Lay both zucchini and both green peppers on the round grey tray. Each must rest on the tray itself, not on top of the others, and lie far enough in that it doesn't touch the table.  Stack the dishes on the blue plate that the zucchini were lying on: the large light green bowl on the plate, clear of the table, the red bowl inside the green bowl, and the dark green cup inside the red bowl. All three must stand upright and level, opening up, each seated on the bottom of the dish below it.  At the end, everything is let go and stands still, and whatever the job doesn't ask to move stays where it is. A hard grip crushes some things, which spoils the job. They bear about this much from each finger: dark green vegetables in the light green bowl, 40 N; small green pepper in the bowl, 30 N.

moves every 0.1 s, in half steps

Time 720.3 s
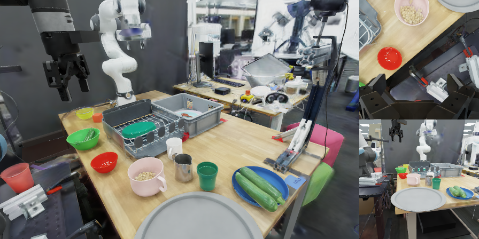C525 R423534369498600501497501400085

R532508495500502500469
R562514488500504500469
R614532478503514497469
R655548472505524495490
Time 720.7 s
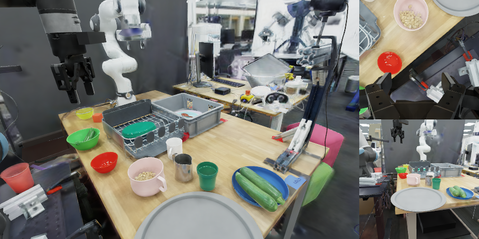C525 R430536368498600502495502400063

R686564465508538492484
R705576461511548490500
R712584459513556491500
R716590458513560489500
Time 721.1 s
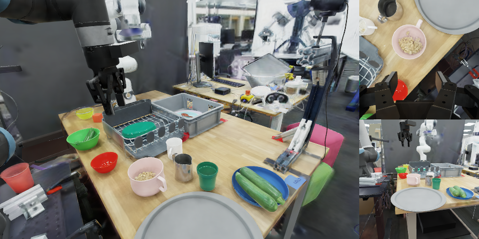C525 R453544364503600506477506403054

R716594458513562489500
R716596458513562489500
R714598457513562489500
R714600457513562489500
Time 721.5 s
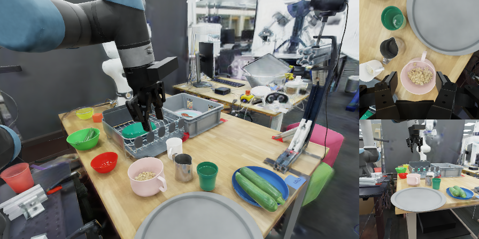C525 R479555359510599509454513412054

R712602457513562489500
R712604457513562489500
R710606456513562489500
R710608456513562489500
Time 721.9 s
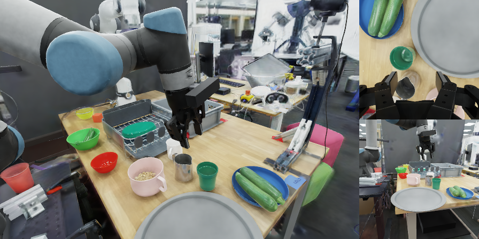C525 R505566354517598511434520428054

R708612458515562489500
R708616458515562489500
R699626462513558489500
R692634464513552491500
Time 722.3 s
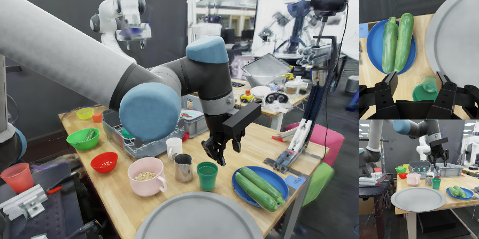C525 R530579349525596511419527448054

R655632474508540494500
R622626482505528495500
R577594490503516497500
R545564494502510499500
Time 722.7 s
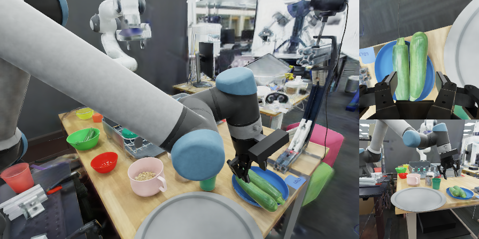C525 R546593347529595510414531460054

R521538497
R509522498
R505514497
R500510498
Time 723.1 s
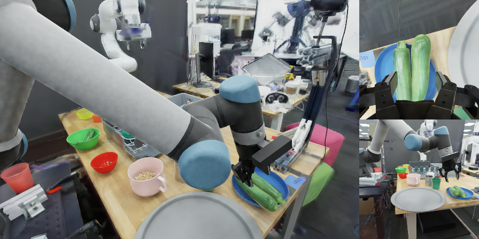C525 R548596347530595510413531461054

R500508498
R500504500
R500502500
hold
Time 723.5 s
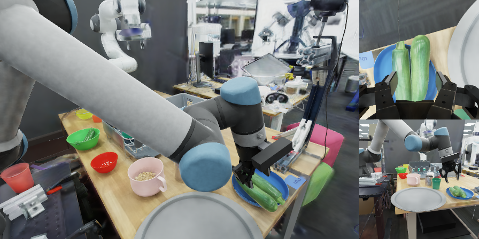C525 R548597346529595510413531462054

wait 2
R502520500499498506500
R504542501498498510500
R512566503497498512500
R517586506496500509500
R517584508496500507500
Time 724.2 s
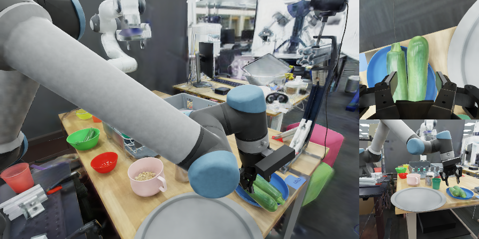C525 R550604346526596509412527461054

R517578508
R514566510
R512556509
R510548509
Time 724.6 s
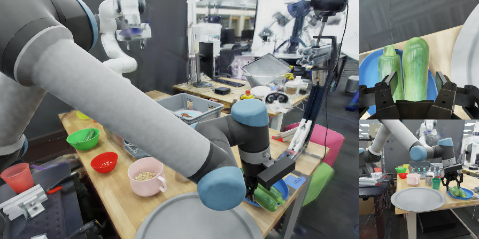C525 R551612347524597508411525461054

R510544509
R509532506
R505522505
R503512505
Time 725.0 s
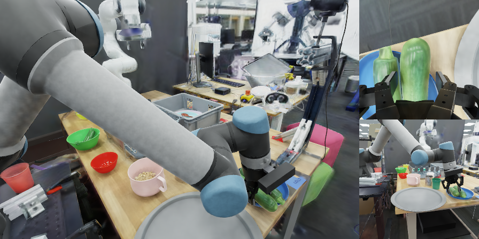C525 R552616347524597508411525461054

R501506504
R501502504500498500460
R501502504500498500460
R501500504500498500460
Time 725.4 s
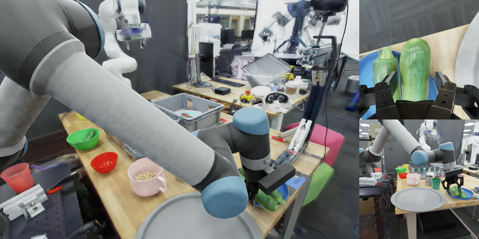C525 R553617347524597508411525461046

R499500504
R499500504500500500461
R498500501500500500461
R498500501500500500461
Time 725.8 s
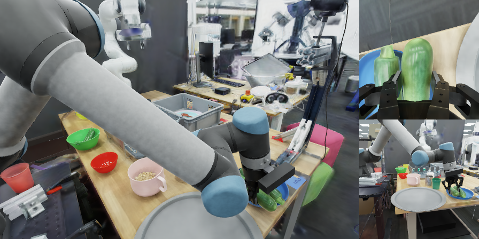C525 R553617348524597509412526461039

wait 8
R497478497
R495456497
R483418477501500504490
R473386457502500507490
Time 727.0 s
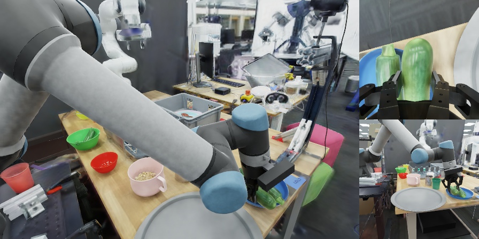C525 R552613347523597509412525461039

R443378420503500513490
R416380389505500520490
R381408370506500526490
R355436358508500529490
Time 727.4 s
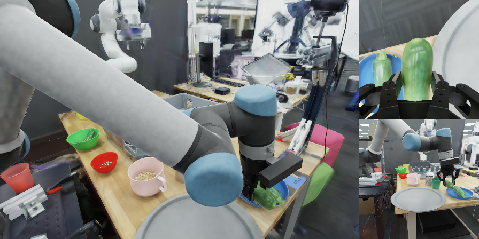C525 R542601336516598510410519461039

R338478360507498531490
R327510366507498531490
R331554381507498531490
R339588393507498531490
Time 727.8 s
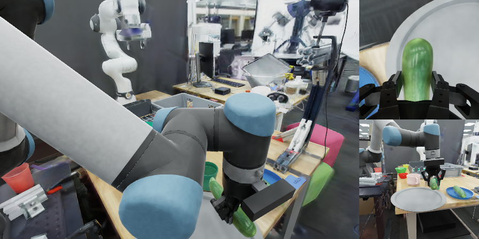C525 R523602320503599513408508460039

R373602420506500524490
R407608443504500517490
R443594464503500511490
R468582478501500506490
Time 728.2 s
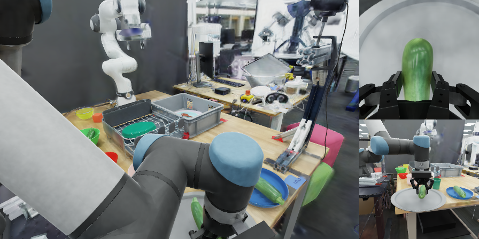C525 R510614313494599515408501460039

R484558488
R492538492
R498522493
R499512494
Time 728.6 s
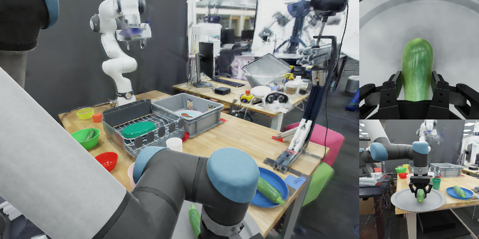C525 R509619312493599515408500460039

R499506494
R499504496
R499502496
hold
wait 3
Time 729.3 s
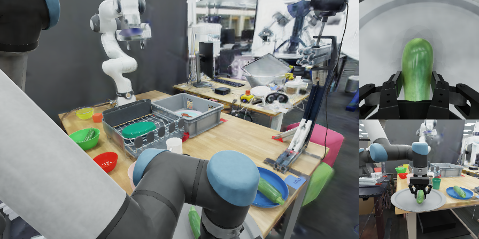C525 R508620311493599515408500460039

hold
R500498500500500500514
R500498500500500500513
R500498500500500500513
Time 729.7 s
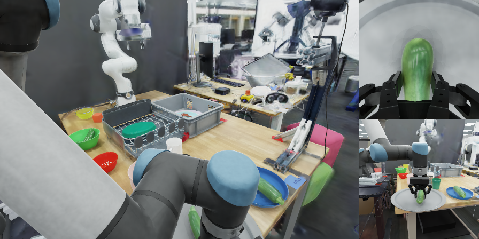C525 R508620311493599515408500460041

R500498500500500500513
R500498500500500500508
R500498500
R502498500
R502498500
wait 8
R503476497
R504450493
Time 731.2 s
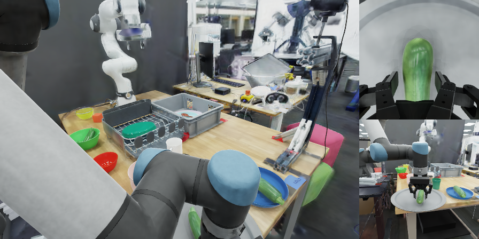C525 R509619311493599515408500460052

R517408504500500500506
R531372516498500500506
R560356549495498497506
R584350580493498496506
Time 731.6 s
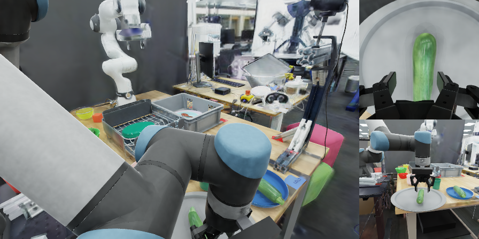C525 R512606313494599514408500460058

R609366613489496495500
R624382633487496495500
R638408651487496495500
R644432660487496495500
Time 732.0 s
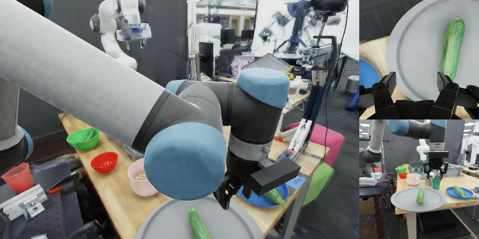C525 R527591328496599509409500459058

R651462668487496495500
R654484671487496495500
R651520668487496495500
R649548666489496495500
